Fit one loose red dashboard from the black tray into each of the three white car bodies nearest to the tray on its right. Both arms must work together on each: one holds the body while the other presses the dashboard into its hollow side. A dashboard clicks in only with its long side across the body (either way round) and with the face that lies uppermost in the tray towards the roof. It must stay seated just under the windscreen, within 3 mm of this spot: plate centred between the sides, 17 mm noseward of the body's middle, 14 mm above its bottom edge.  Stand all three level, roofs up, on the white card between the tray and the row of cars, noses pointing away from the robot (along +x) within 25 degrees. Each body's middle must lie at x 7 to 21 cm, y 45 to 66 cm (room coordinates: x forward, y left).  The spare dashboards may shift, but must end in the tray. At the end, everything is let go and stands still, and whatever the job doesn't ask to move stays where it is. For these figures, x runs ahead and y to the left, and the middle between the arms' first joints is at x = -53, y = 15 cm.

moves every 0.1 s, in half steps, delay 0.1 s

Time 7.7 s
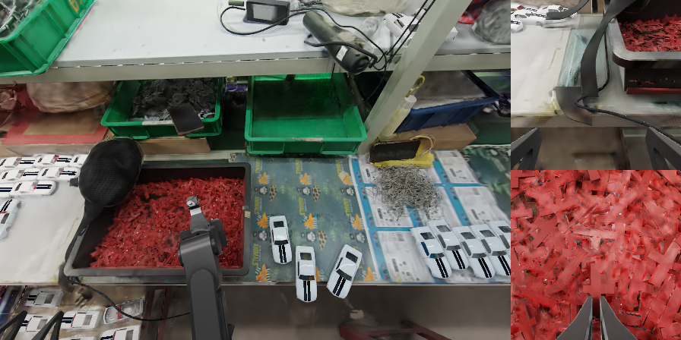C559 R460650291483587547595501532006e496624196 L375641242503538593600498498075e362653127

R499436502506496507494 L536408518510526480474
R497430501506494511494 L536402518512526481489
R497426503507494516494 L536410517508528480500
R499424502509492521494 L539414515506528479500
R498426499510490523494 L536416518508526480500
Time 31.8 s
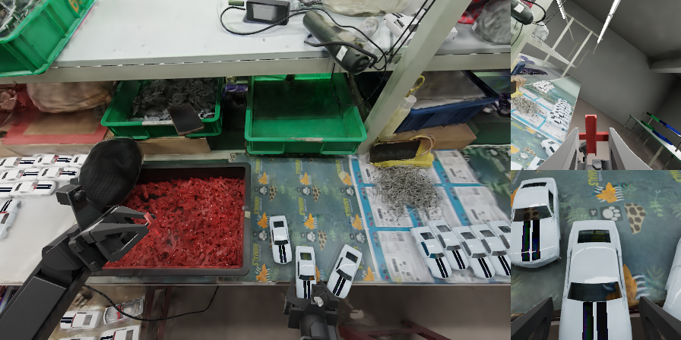C559 R527656259506557582600500492070e545626146 L454585276594468513492445417024e372610206

R500500500500500500468
R500500500500500500480
R500500500500500500488
R500500500500500500488
R500500500500500500488
R500484500 L494502498504496501490
R500470500 L491504494507490503490
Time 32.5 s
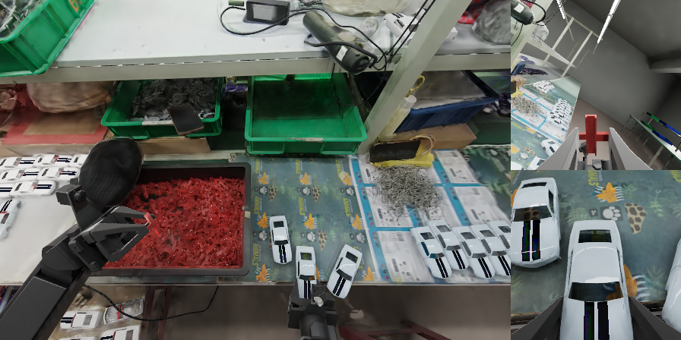C559 R527656259506557582600500493051e546626146 L454584276593467514493445417024e371611206

R502440501500498504490 L487512489512486507490
R503416503501496509490 L488508480515488506490
R509424506504496506490 L493508484509492504490
R514408514507496509490 L492504486510494502490
R505408509502494518490 L492504486513490505490
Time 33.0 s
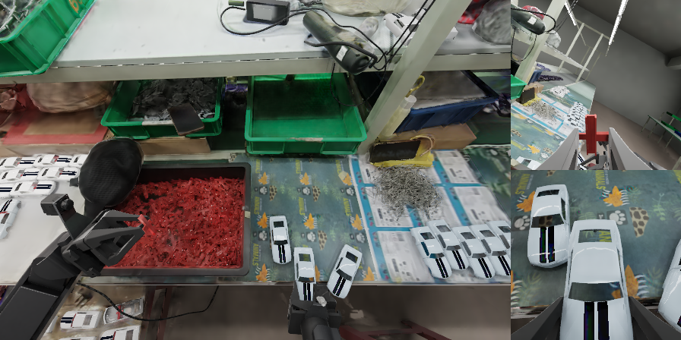C559 R525649258500562578600506495051e548624146 L451586275593470521504452412024e367614203

R509396510504492517490 L490510487511490504490
R503392514503492519490 L486508486512490503490
R494398515500492522490 L487506490511486504490
R485408516503492520490 L488502487510490502490
R476418518503492520490 L487502484512490503490
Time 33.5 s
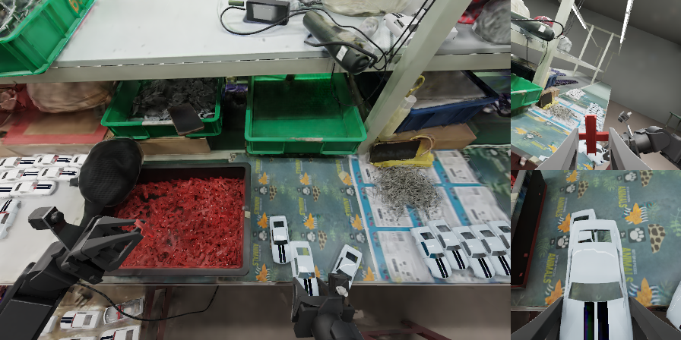C559 R522633259482564574597525502051e550619150 L449587274592472528515461409024e364617200

R458428520499490523490 L487506489513488505490
R454434523502490522490e479506543 L486504486512490503490
R446442524501490524490e471512547 L485504488512488503490
R439450523498492527490 L487504489512488503490
R442446527499492525490 L488504487512490503490
